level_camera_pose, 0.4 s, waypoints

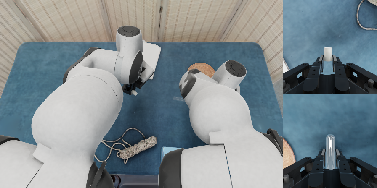R 298 835 297, 0 100 0, -20 0 -98, 18. L -53 753 330, -3 98 -17, -58 -16 -80, 18. Camera 857, -1 92 38, 100 1 0
R575709324500600500480500402018 L487688333497598483442484420018

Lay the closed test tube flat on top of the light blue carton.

R574703324500600500480500402000 L490690326498596472462474411000
